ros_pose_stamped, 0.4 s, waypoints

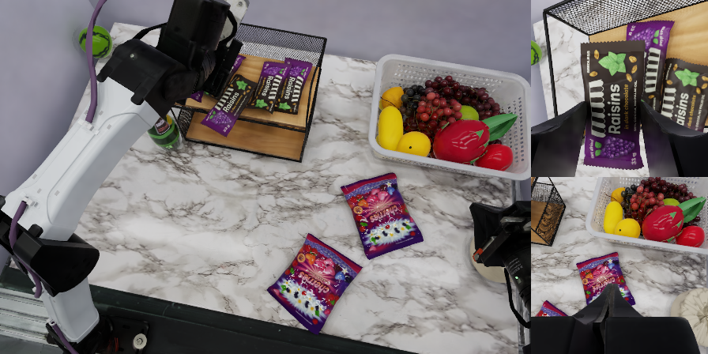R 307 -305 304, 90 15 -40, 16 -99 -1, 0. L 511 170 252, 75 13 -64, -15 -92 -36, 54. Camera 134 -29 779, 32 7 -94, 18 -98 -1
right_pose: {position: {x: 0.3067, y: -0.3050, z: 0.3039}, orientation: {x: -0.833, y: -0.066, z: -0.547, w: 0.049}}
right_gripper: {position: 0.0000}
left_pose: {position: {x: 0.5108, y: 0.1700, z: 0.2516}, orientation: {x: -0.895, y: 0.146, z: -0.399, w: 0.138}}
left_gripper: {position: 0.0544}

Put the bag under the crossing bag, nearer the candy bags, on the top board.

right_pose: {position: {x: 0.3067, y: -0.3049, z: 0.3041}, orientation: {x: -0.833, y: -0.066, z: -0.547, w: 0.049}}
left_pose: {position: {x: 0.5321, y: 0.1721, z: 0.2372}, orientation: {x: -0.897, y: 0.149, z: -0.396, w: 0.127}}
left_gripper: {position: 0.0198}
